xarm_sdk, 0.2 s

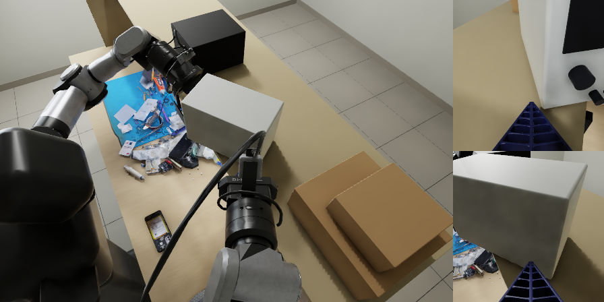R 461 -123 539, 49 82 -31, 86 -51 0, 0. L 500 169 477, 37 -88 -31, -92 -38 0, 0. Camera 261 -369 1060, 28 48 -83, 87 -49 1
right.set_servo_cartesian([461.1, -123.0, 539.3, 179.8, -71.9, 59.4])
right.set_gripper_position(0)
left.set_servo_cartesian([499.5, 168.9, 477.4, -179.9, -71.9, -67.5])
left.set_gripper_position(0)

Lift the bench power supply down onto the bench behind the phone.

right.set_servo_cartesian([455.0, -113.1, 539.0, 179.4, -71.9, 59.4])
left.set_servo_cartesian([504.0, 160.7, 477.3, -180.2, -72.0, -67.2])
